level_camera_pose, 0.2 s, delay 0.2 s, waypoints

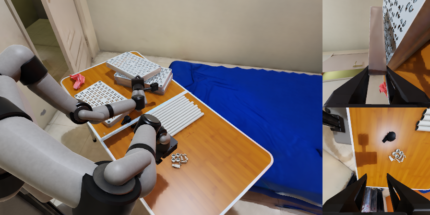R 2 701 397, 0 100 0, 72 0 70, 50. L -132 744 922, -10 14 99, 1 99 -14, 35. Camera 860, 0 73 69, 100 0 0
R501675349500600500572500570050 L467686480490514599501599486035

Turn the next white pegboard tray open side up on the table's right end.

R501675349500600500572500569051 L468682482490507599501600493000
